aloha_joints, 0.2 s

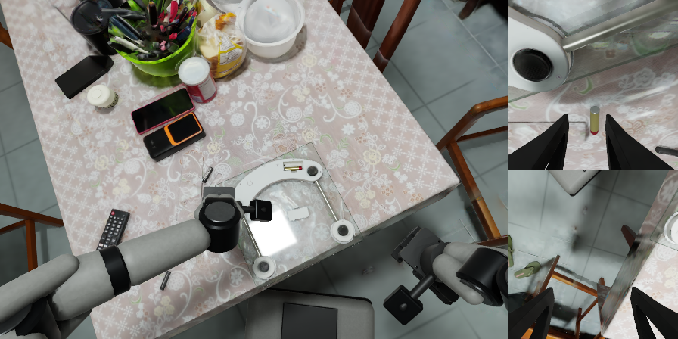R joints -92 55 -112 -117 -11 4 -49, 288 -154 133, -1 0 -100, 64 77 0, 66. L joints -52 54 -81 -110 -10 60 -55, 352 250 45, -6 21 -97, -99 -13 3, 30. Camera 240 70 809, 29 14 -95, 11 -99 -11
[-0.906, 0.947, -1.407, -1.924, -0.172, 1.040, -0.960, 0.33, -1.605, 0.968, -1.963, -2.047, -0.200, 0.077, -0.849, 0.73]

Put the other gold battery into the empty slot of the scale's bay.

[-0.917, 1.007, -1.441, -1.974, -0.187, 1.070, -0.930, 0.35, -1.605, 0.968, -1.963, -2.047, -0.200, 0.077, -0.849, 0.74]
